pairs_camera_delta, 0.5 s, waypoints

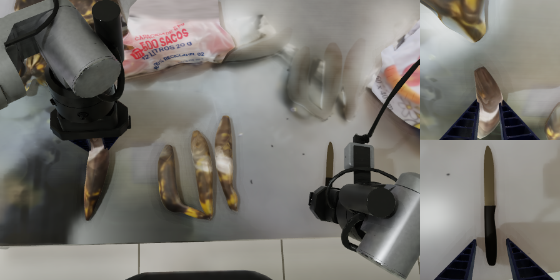R 220 115 873, -8 -3 100, 99 14 8, 41. L -197 12 842, -9 42 90, 99 -8 14, 26. Camera 856, 11 -26 -96

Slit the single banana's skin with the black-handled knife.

R: position x=+0 y=+0 z=+1 rotation rx=+0.0 ry=-0.1 rz=+0.0 grip=-41 | L: position x=+0 y=+0 z=-1 rotation rx=+0.1 ry=-0.3 rz=-0.9 grip=-3
